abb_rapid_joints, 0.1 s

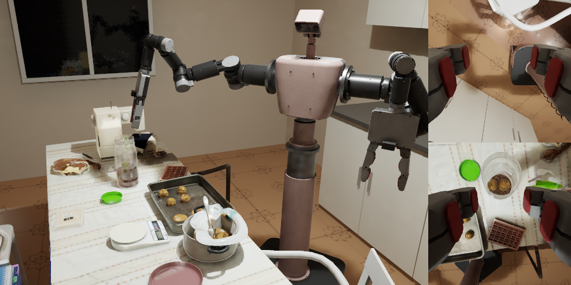R joints -31 34 -110 85 51 -119 -137, 386 -739 329, 19 -17 -97, -69 -73 0, 81. L joints -149 -74 115 -114 -73 148 -71, 338 417 290, -1 -1 -100, -3 -100 1, 106. Torso joints 118. Base. Camera 1685 565 885, -79 -51 -34, -54 84 0
T_ROB_R: MoveAbsJ [-31.1,34.0,-110.3,84.8,50.6,-118.8,-136.8], vmax, fine, tool0;
T_ROB_R: g_MoveTo 80.7;
T_ROB_L: MoveAbsJ [-148.8,-73.8,115.4,-114.3,-73.3,147.9,-71.2], vmax, fine, tool0;
T_ROB_L: g_MoveTo 106.0;
Set_torso [118.0];
Set_base [0.0,0.0,0.0];

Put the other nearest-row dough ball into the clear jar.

T_ROB_R: g_MoveTo 77.6;
